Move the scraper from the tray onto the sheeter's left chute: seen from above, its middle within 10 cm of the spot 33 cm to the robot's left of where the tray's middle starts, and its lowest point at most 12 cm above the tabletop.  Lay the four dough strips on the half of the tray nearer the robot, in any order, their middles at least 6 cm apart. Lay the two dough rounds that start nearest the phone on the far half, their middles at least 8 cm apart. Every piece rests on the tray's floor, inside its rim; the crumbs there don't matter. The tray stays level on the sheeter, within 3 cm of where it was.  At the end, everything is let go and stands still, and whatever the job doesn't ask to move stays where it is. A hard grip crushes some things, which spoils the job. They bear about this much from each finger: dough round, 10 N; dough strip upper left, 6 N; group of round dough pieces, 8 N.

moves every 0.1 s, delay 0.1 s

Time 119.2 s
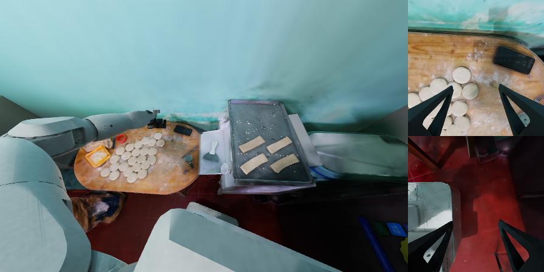C559 R598793189512594533594500466089e554643149 L409699394500594534600499501089e379584292 E518558

L469519504499496501500
L474523503500497501500
L481524501500498500500
L489519500
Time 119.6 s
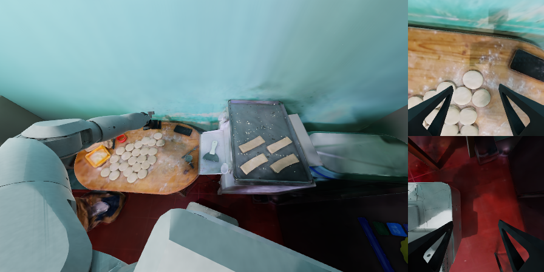C559 R598793189512594533594500466089e554643149 L397707396498594535600500506089e382588293 E518558

L495517499
L497515500
L498514500
L499513499e509513499
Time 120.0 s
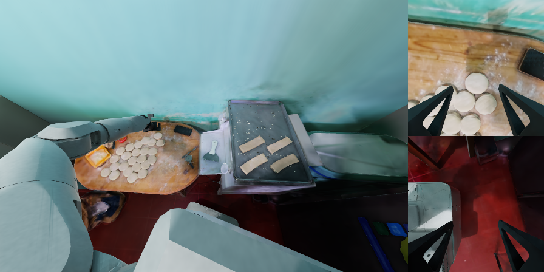C559 R598793189512594533594500466089e554643149 L396712397498594535600499506089e385592294 E518558

L499508499e505509498
L499509495
L499509495
L500507499
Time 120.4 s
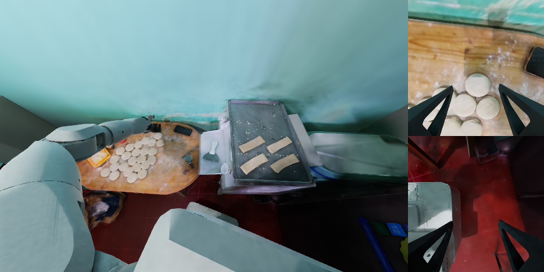C559 R598793189512594533594500466089e554643149 L395716396498594535600500506089e387596294 E518558

L501507499
L502508498
L501506498
L501503498
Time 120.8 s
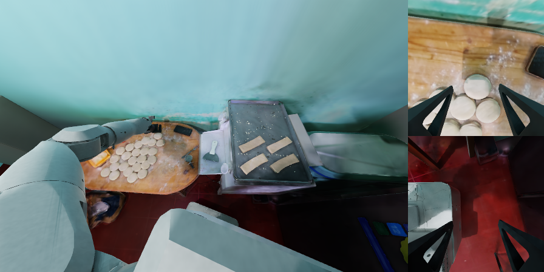C559 R598793189512594533594500466089e554643149 L395718397498594535600499506089e389597295 E518558

hold
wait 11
L502507494500499500500
L503514490
L504512490
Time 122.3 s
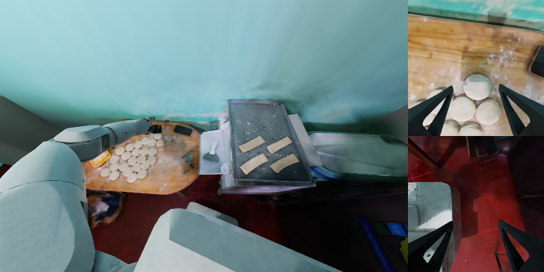C559 R598793189512594533594500466089e554643149 L395720396498594535600500507089e390598294 E518558

L506513493
L504512497
L503511498
L504507499
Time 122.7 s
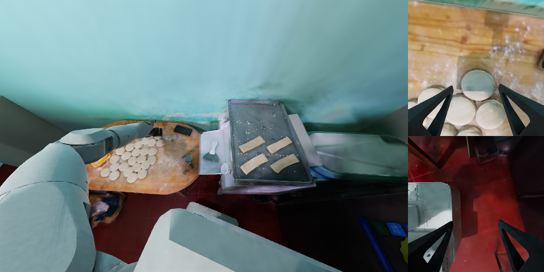C559 R598793189512594533594500466089e554643149 L396725393498594534600500507089e391601294 E518558

L503507499
L501507500
L502507500
L503505500
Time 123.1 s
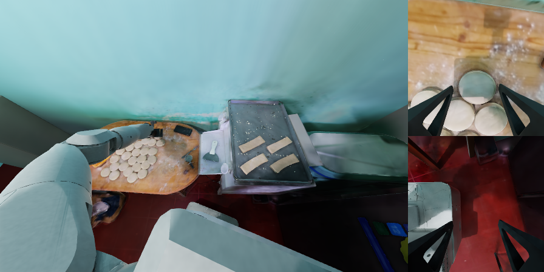C559 R598793189512594533594500466089e554643149 L396728393498594534600500507089e394603294 E518558

L503505500
L502505501
L501505500
L503503499
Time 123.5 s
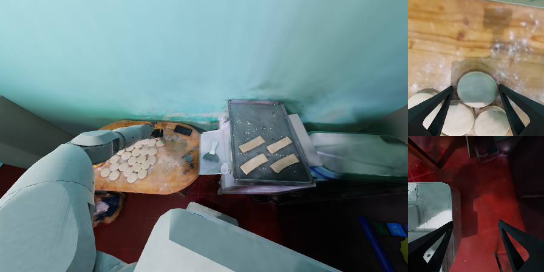C559 R598793189512594533594500466089e554643149 L396731393498594534600500507089e396605294 E518558

L503501500
L502500500
hold
L502500500
L502500500
L502500500
L502500500
L502500500
L502500500
L502500500
L502500500
L502500500
L502500500500500500480
L502500500500500500480
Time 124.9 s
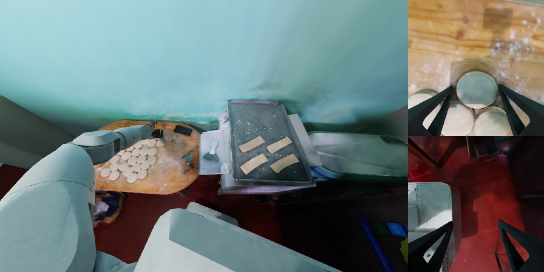C559 R598793189512594533594500466089e554643149 L396731393498594534600500507079e396605295 E518558

L503500500499500500490
L503500500
L503500500
L502500500
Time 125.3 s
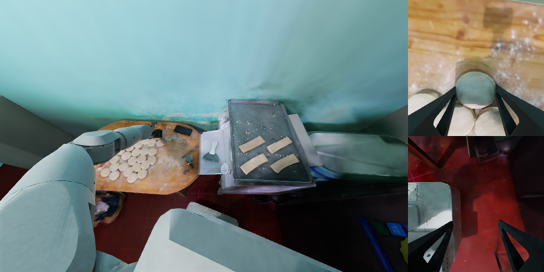C559 R598793189512594533594500466089e554643149 L396731393497594534600500507070e396605295 E518558

L503493500
L502485500
L501477500
L493471501
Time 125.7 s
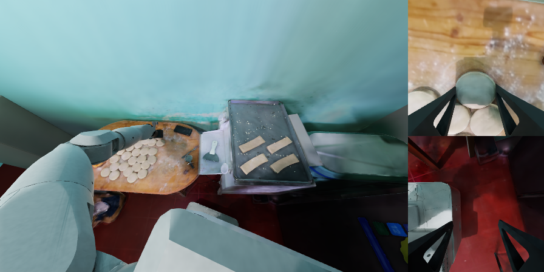C559 R598793189512594533594500466089e554643149 L400729391499594533600499506070e393603294 E518558

L489469503
L490471504
L493482502
L496491501
